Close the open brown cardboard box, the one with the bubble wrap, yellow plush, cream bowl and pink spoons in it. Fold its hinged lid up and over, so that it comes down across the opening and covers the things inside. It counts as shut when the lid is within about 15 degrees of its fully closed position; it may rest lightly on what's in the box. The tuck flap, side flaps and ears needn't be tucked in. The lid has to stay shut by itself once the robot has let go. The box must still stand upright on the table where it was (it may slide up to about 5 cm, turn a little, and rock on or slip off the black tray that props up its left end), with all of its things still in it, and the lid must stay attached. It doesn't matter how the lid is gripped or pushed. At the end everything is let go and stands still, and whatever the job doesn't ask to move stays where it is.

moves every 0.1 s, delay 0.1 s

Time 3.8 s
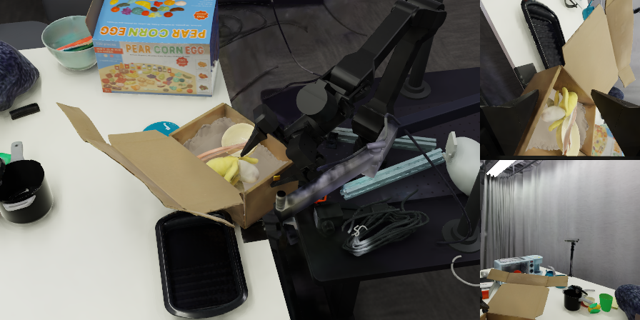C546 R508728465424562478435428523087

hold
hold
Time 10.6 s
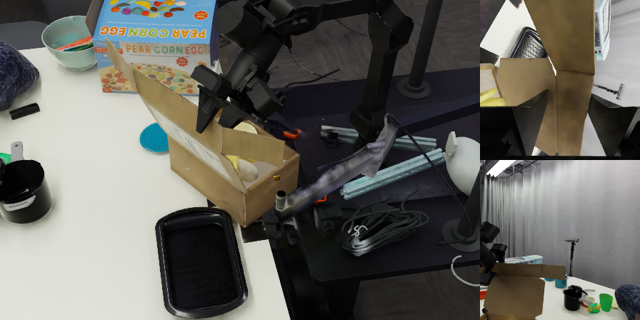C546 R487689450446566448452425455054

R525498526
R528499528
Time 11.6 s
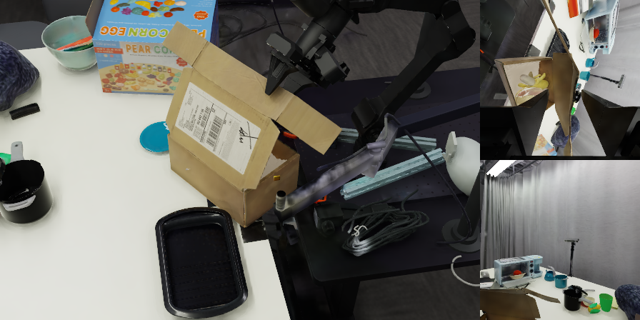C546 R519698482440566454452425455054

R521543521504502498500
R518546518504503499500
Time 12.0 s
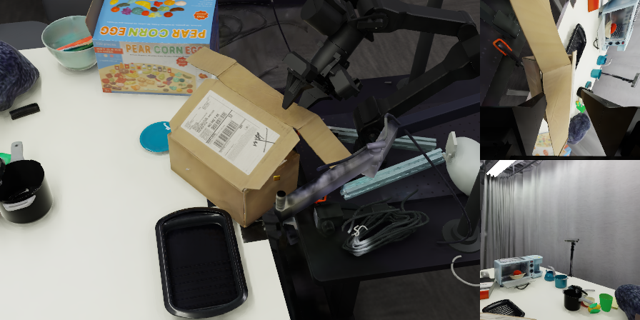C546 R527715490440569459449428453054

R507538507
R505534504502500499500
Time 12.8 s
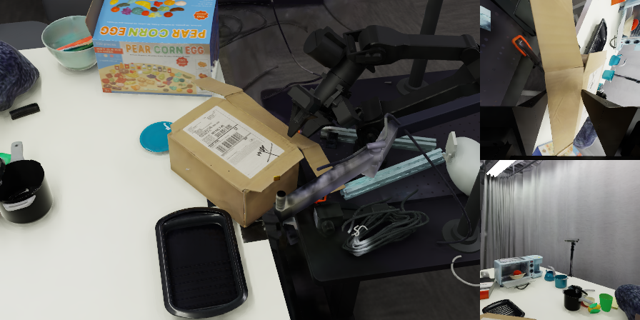C546 R529733492441572462447431451054

hold
hold
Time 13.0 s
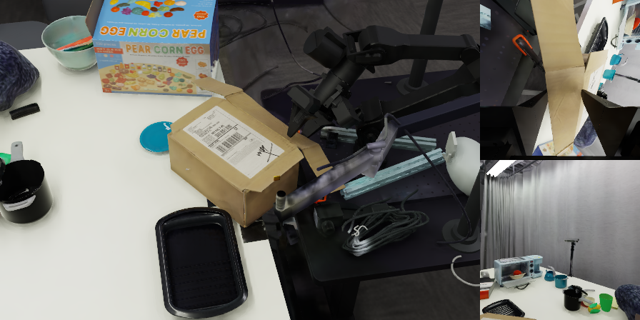C546 R529733492441571462447431451054

hold
R501500501500500500532
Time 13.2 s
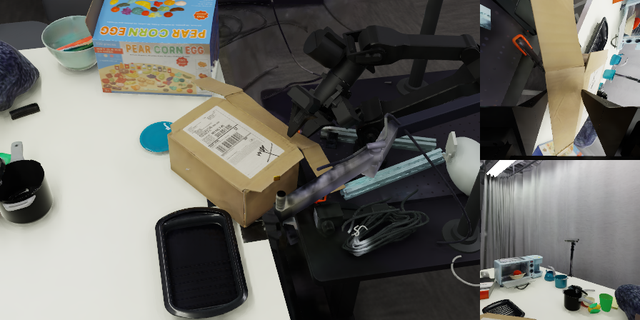C546 R529733492441571462447431451054

R502500501500501500532
R508495505499504500520
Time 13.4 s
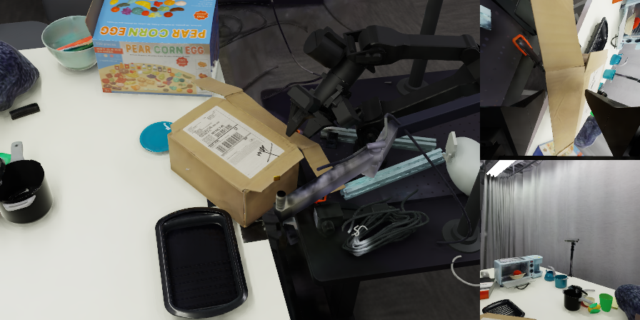C546 R530733493441571462447431451087

R513491509500506500500
R514477511500508498500
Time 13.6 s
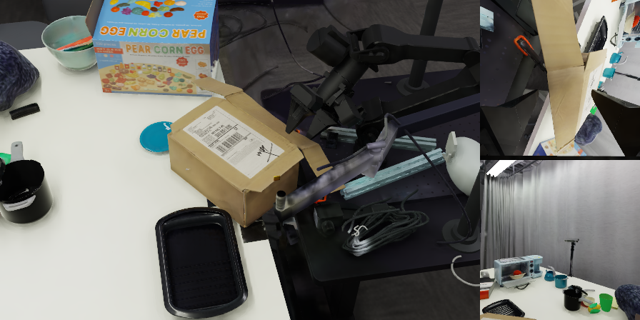C546 R532731494439571465445430454087

R514465510500508496500
R509454506499505495500
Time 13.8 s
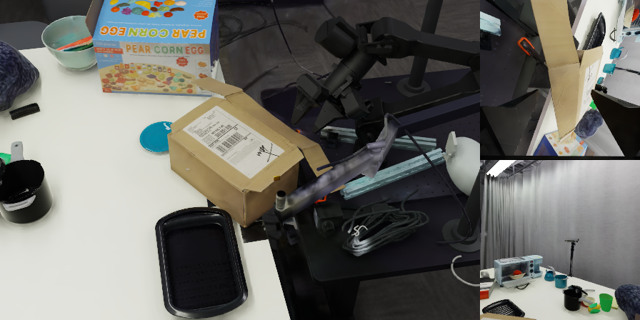C546 R535723496438571468443431457086

R503451502499502494500
R500463499499500496500
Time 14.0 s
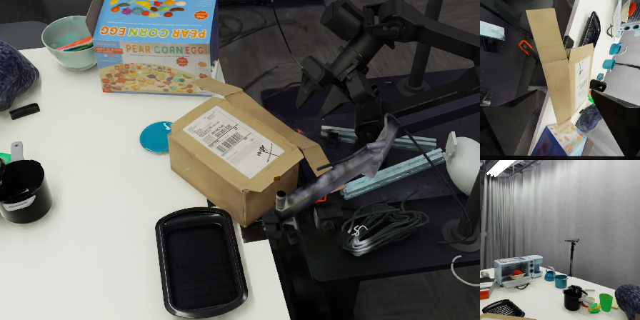C546 R536713497440574469439433459086

R499478499500499497500
R499492500
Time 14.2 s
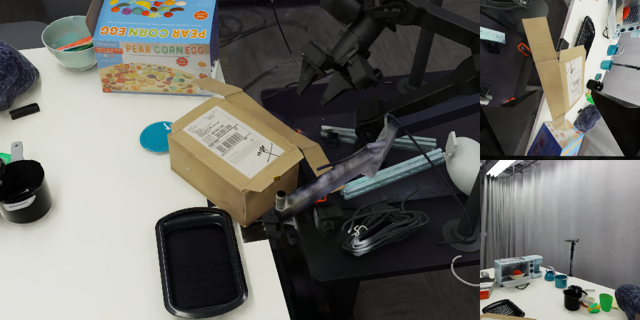C546 R536709497441575468438433458086

R500498500
hold
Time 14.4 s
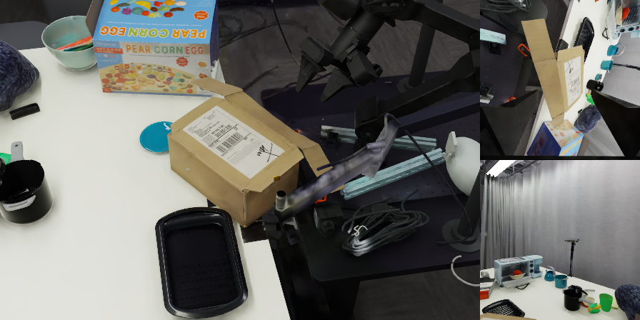C546 R536708497442575468437434458086

hold
hold
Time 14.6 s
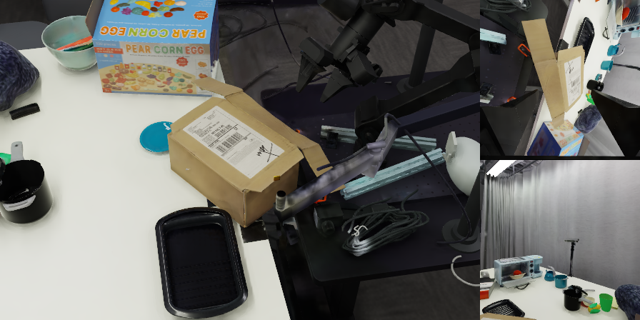C546 R536708497442575468437434458086

hold
hold
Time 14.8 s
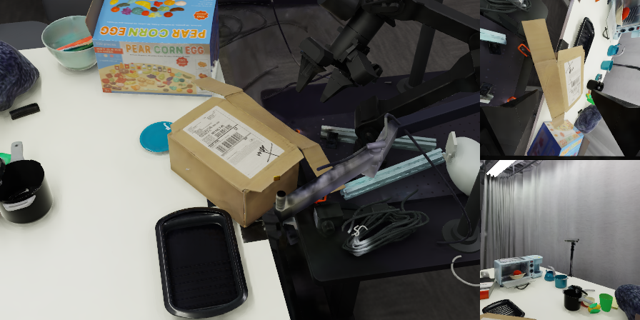C546 R536708497442575468437434458086

hold
hold
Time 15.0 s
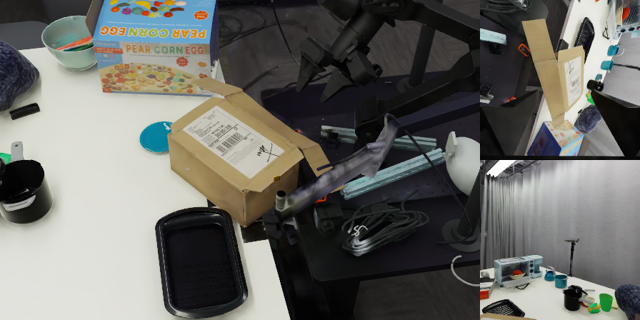C546 R536708497442575468437434458086

hold
hold
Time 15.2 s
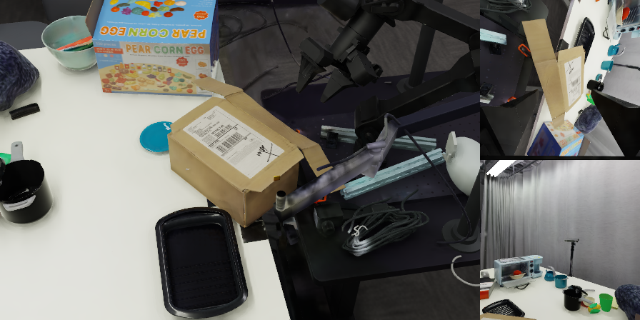C546 R536708497443575468437434458086

hold
hold
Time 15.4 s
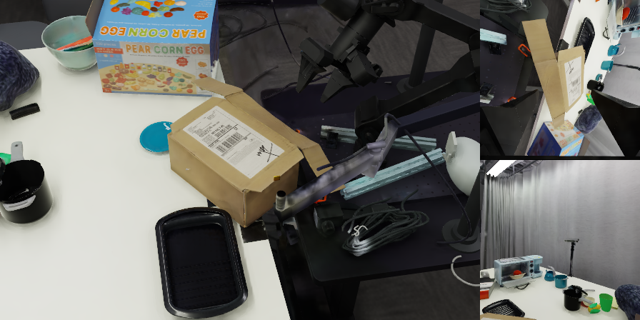C546 R536708497443575468437434458086

hold
hold
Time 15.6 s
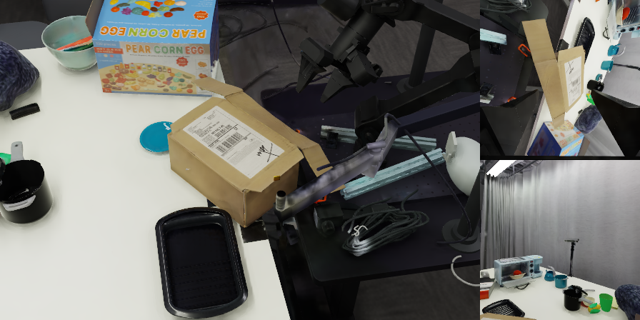C546 R536708497443575468437434458086

done
